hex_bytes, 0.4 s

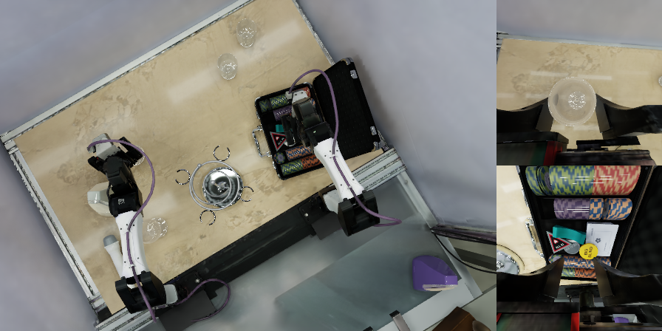R 176 1482 196, -16 95 29, 94 6 32, 66. L -404 1408 133, -42 54 73, 84 -7 54, 77. Camera 1572, 1 100 6, 100 -1 0

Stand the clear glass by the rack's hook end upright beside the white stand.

7D884182C7C57BB7FE40774E8088657F87F67FD4A2
